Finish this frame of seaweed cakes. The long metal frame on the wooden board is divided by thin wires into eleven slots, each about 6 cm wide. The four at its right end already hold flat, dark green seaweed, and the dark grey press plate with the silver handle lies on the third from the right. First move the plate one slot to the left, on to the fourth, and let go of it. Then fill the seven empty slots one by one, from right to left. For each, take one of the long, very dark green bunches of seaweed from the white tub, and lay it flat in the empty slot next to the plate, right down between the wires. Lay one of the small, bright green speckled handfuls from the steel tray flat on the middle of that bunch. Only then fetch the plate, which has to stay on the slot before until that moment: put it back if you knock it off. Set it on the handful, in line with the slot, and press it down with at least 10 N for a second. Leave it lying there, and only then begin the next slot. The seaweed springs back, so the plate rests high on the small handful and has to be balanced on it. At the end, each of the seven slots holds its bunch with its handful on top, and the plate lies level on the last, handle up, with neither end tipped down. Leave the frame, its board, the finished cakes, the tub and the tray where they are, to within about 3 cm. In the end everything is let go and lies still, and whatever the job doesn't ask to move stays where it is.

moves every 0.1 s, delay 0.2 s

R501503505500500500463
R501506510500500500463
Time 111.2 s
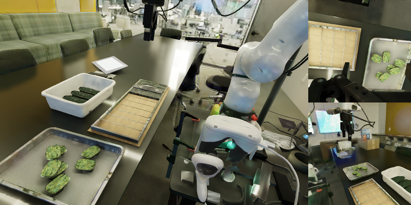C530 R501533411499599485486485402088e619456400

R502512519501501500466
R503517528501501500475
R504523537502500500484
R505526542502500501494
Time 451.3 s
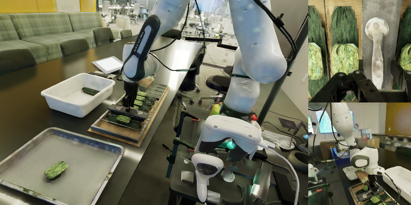C530 R484631451500600501471501404048e544475417

R496501502
R497501502
hold
hold
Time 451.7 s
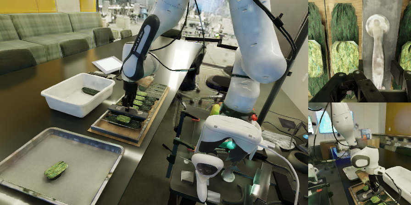C530 R483631452500600500472500404048e544475418

hold
hold
R501499499
R501499499
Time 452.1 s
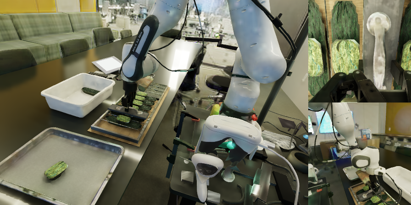C530 R482631452499600500472500404048e544476418

R501499499
R501499499
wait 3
R501499500500500500460
R501498500500500500460
R501498500500500500460
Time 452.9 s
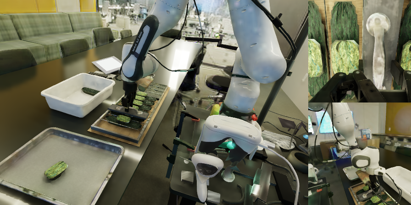C530 R482632452500600500472500404047e544476418

R501498500500500500465
R501498500500500500475
R501497500500500500481
R501492500500500500481
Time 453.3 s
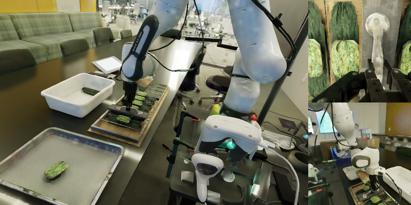C530 R482632452500600500472500404019e544476418

R501487500500500500481
R499481496
R498477491
R496480484
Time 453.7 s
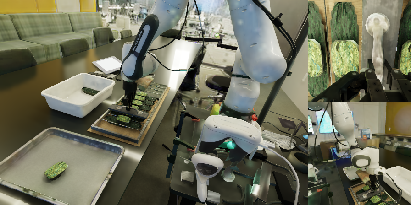C530 R482631452500600499472499404019e544475418

R495485478501499500490
R495491474
R496495474
R499496482
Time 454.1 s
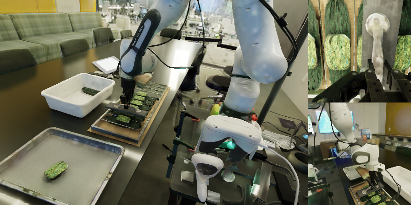C530 R480627449500600498473498404019e546473416

R499497485
R500497487
R499497487
R500497490
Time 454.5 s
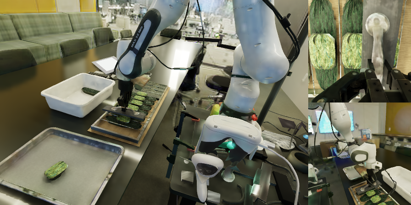C530 R478626441500600498474498403019e546473413

R501500492
R501503495
R502506497
R501508497
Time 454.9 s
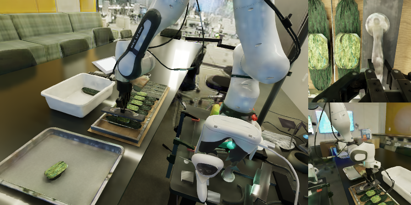C530 R477626438500600498474498403019e546473412

R500511496
R499510497
R498508499503501501490
R497506501503501501490
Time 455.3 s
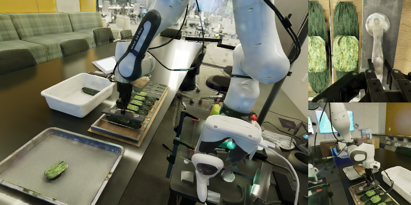C530 R478628437501600498474498403019e545473412

R496504501503501501490
R496503501503501501490
R495503501503501502490
R496503501503501501490
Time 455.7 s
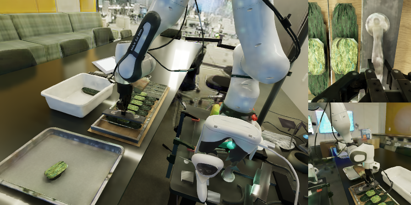C530 R478628437501600498474498403019e545474411

R498503501
R500502501
hold
R500499502
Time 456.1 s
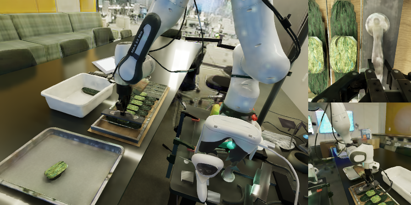C530 R477629436500600500473500404019e544474411

R500499502
R500499502
hold
hold
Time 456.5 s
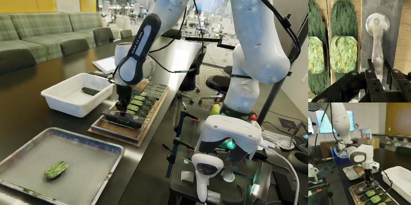C530 R477629437500600500473500404019e544475411

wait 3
R500508500
R500516500
R500521500
R499519499
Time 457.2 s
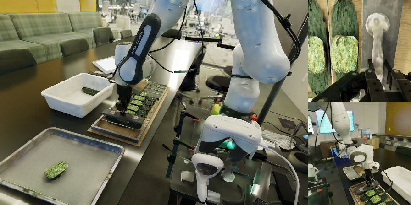C530 R477630437500600501473501404019e544475411

R498519498
R498521499
R498522499
R499525499
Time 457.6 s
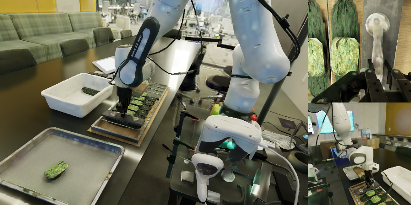C530 R478632437501600501473501404019e542476411

R499527499
R499530499
R499532499
R499532499
